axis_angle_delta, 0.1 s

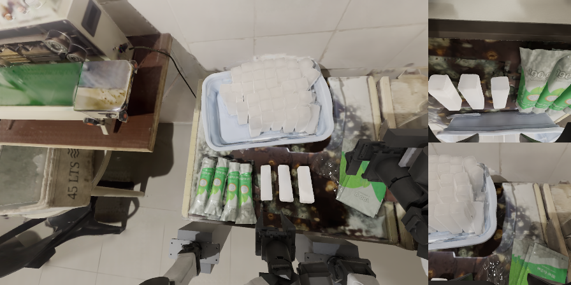R 335 -259 217, 74 -3 -67, -4 -100 1, 74. L 169 -28 143, 48 3 -88, -2 100 2, 55. Camera 237 40 764, 24 19 -95, 4 -98 -18

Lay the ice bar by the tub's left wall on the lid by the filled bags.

done
